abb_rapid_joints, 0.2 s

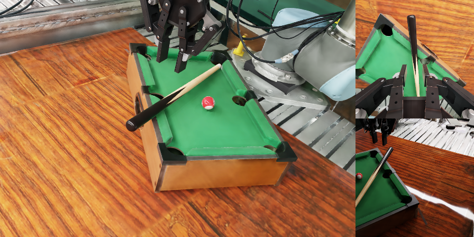R joints -15 -94 98 -90 -91 -21, 443 -5 176, -7 0 -100, 14 -99 -1, 33. Camera 827 298 441, -66 -45 -61, -68 70 21
MoveAbsJ [-14.7,-94.4,98.4,-89.7,-90.6,-21.1], vmax, fine, tool0;
g_MoveTo 32.7;

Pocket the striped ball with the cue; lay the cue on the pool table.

MoveAbsJ [-15.5,-96.3,101.8,-90.4,-91.1,-22.8], vmax, fine, tool0;
g_MoveTo 33.3;
